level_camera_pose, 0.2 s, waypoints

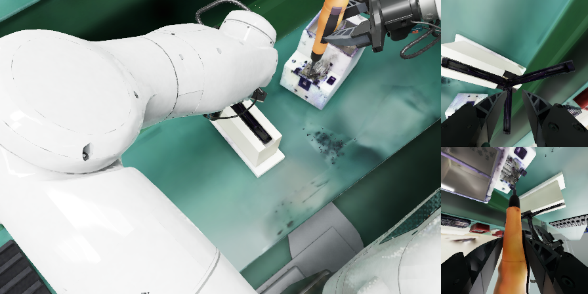R 200 610 500, -83 56 7, -8 1 -100, 35. L 2 685 417, -8 92 38, -90 -23 36, 38. Camera 860, 0 92 39, 100 0 0
R550652375417556507492501400035 L501671354492592538410477536038

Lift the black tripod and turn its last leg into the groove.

R551653375418557507491500400000 L498670354492592538409478535038
